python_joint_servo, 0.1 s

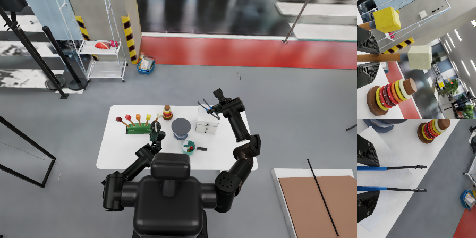R joints -69 -38 47 -69 -27 62 42, 673 -272 212, 47 36 -80, 61 -79 0, 41. L joints -17 22 -43 -93 10 18 44, 604 135 130, 99 10 -9, 5 -91 -42, 14. Camera -169 -22 1339, 55 -1 -83, 1 -100 2
right.servo_j([-1.198, -0.670, 0.818, -1.204, -0.468, 1.089, 0.728])
right.gripper.move(0.041)
left.servo_j([-0.305, 0.392, -0.759, -1.627, 0.180, 0.323, 0.760])
left.gripper.move(0.014)

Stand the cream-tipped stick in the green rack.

right.gripper.move(0.040)
left.servo_j([-0.295, 0.396, -0.758, -1.610, 0.180, 0.285, 0.760])
left.gripper.move(0.000)
